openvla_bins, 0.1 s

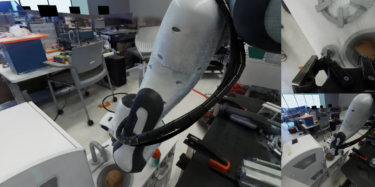R -111 255 666, -26 69 68, 37 72 -59, 56. Camera 631, 0 -87 -49

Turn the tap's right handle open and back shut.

127 131 132 128 127 127 164
